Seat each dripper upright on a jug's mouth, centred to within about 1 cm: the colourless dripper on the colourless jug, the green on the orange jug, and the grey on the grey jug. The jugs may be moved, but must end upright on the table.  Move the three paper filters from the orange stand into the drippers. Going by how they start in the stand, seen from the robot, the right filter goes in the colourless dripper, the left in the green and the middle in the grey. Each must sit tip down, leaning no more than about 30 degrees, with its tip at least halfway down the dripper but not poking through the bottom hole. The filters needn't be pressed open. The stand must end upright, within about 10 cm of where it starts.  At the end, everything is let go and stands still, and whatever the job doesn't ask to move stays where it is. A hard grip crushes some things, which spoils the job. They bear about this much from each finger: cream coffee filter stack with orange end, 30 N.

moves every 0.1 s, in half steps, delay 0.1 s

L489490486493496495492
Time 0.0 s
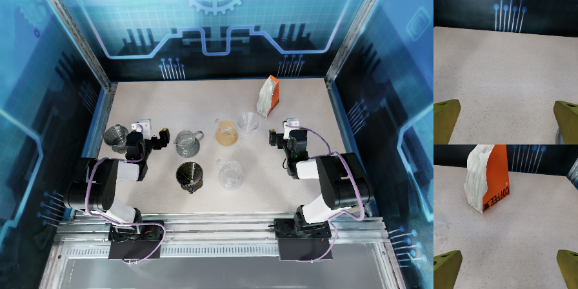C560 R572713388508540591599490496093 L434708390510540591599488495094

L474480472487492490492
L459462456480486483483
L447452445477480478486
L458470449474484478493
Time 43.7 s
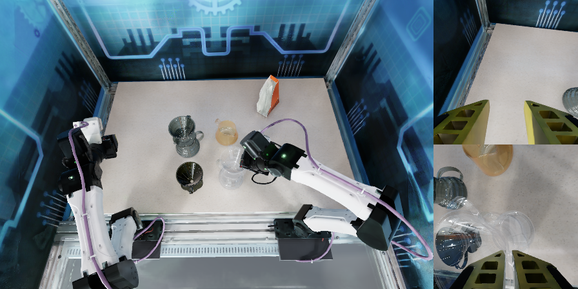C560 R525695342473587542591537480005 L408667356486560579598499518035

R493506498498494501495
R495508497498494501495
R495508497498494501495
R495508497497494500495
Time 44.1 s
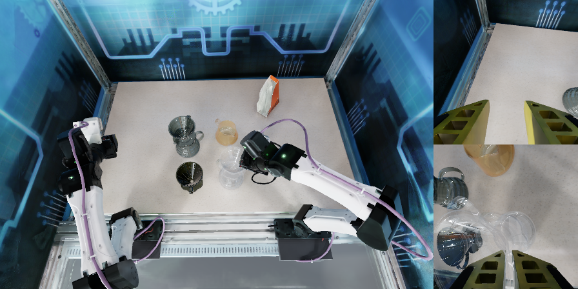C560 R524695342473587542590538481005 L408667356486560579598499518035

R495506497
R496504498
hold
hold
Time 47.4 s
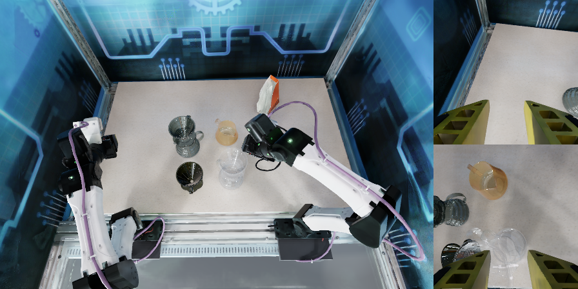C560 R531683352484586549593530477036 L408667356486560579598499518035

R541476596526518468495
R535476596528516471500
R532480601531518472500
R531484604533518470500
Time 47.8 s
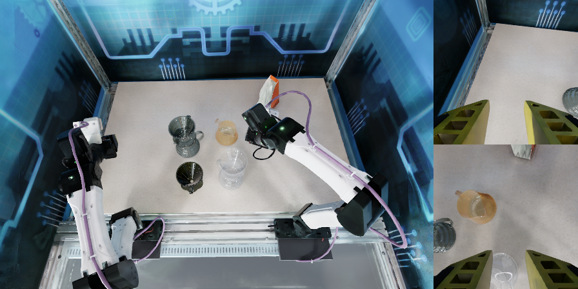C560 R536684364500583555594519472032 L408667356486560579598499518035

R529484598532518473500
R528490599532518473500
R529492601532518473500
R529498595532518473500
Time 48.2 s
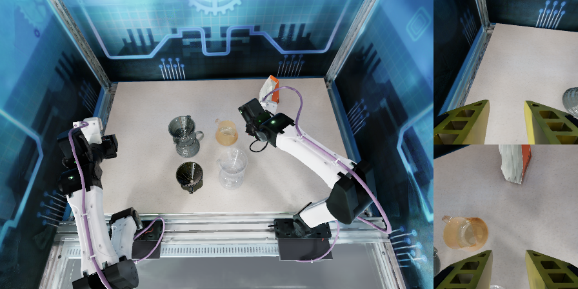C560 R539687376514577563594510468032 L408667356486560579598499518035

R530508592532520473500
R530516589532520473500
R530528584528520471500
R532536583527522470500
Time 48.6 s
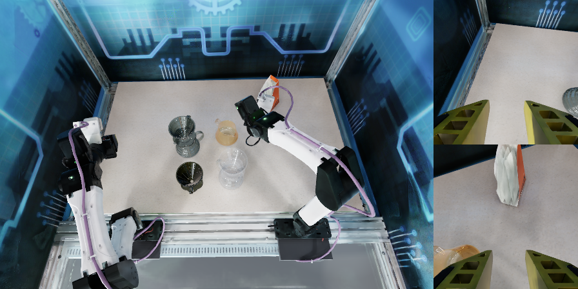C560 R541691389526567570593504462032 L408667356486560579598499518035

R532536583530522470500
R532532580531522472500
R534530578531522472500
R532524573530522473500
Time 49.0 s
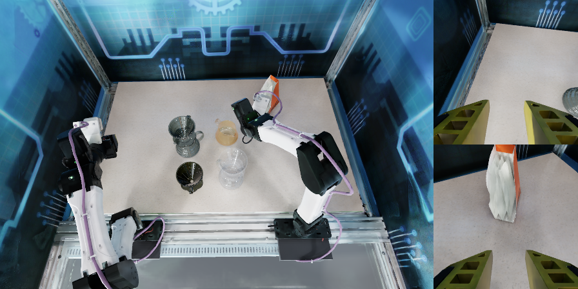C560 R544701400538556573590496456032 L408667356486560579598499518035

R527518564526520475500
R525510552523518478500
R522498542520516483500
R519490539520514486500
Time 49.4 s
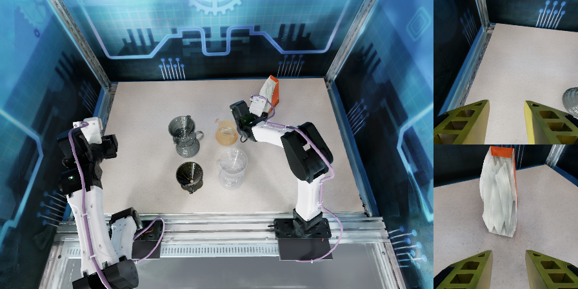C560 R546708407548546575587490451032 L408667356486560579598499518035

R517488536518514488500
R514490533517512489500
R513490531515512490500
R513490528514512491500
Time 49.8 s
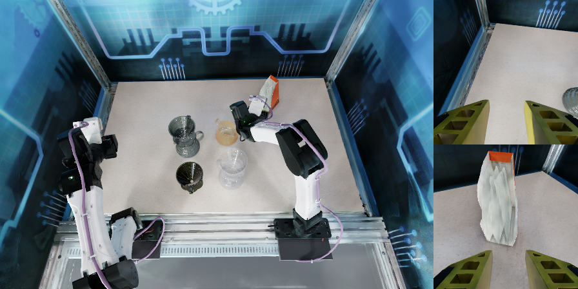C560 R548710411551541576585489448032 L408667356486560579598499518035

R513490528514512491500
R513492525514512491500
R512492521512512493500
R511490517509510495500
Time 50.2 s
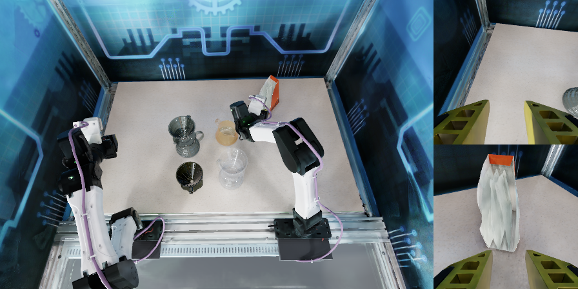C560 R548711413553537576584489447032 L408667356486560579598499518035

R509486514509510495500
R509484511507510496500
R509486511506510495500
R509488511506508495500
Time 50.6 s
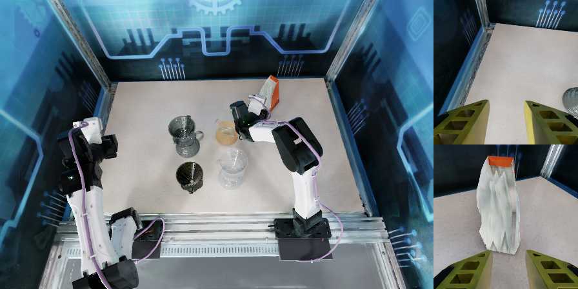C560 R548711414554536576583489446032 L408667356486560579598499518035

R508492506505508496500
R508498501502504496500
R504498502
hold
